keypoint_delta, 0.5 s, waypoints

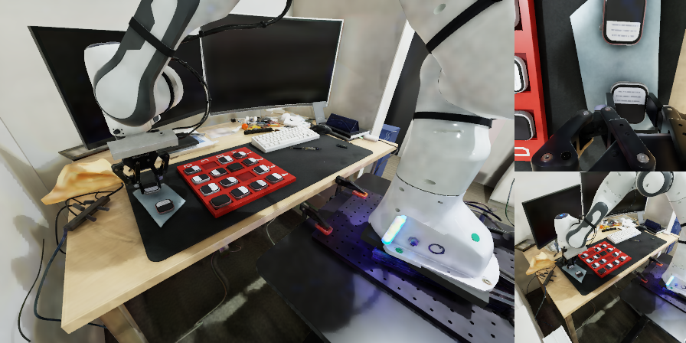R -305 337 472, -1 100 0, -78 -1 -62, 41. Camera 368, 0 52 86, 100 -1 0

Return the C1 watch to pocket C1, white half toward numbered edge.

R573465580470500508538501492
